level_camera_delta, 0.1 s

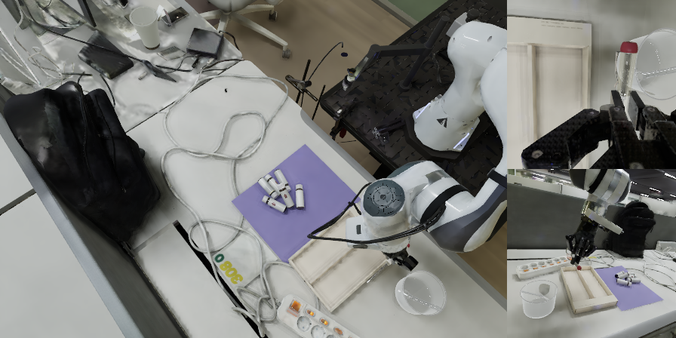R 354 882 186, 37 92 -10, 59 -32 -75, 13. Camera 1041, 1 90 44, 100 -1 0

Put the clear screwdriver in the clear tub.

R535463483517529473487
